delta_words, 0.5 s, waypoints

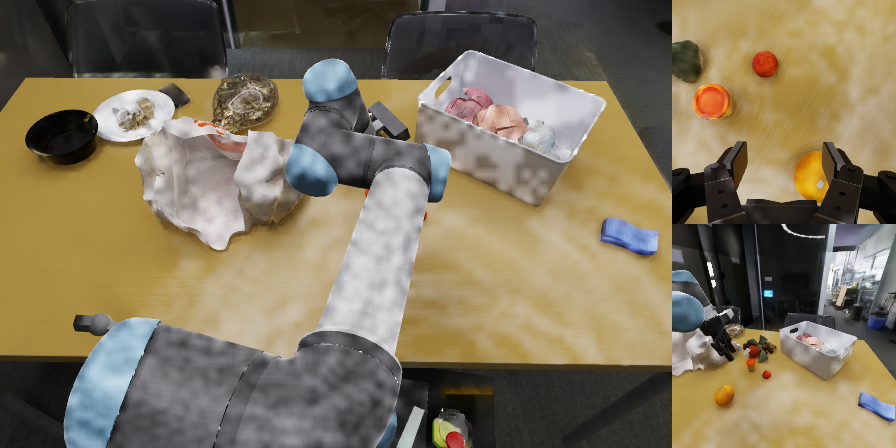R 80 666 608, 33 94 10, 46 -7 -89, 58. Camera 852, 0 78 62, 100 1 0

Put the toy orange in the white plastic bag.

R left 44 down 77 near 96 tipaway 5 cw 5 tipright 3 close 1
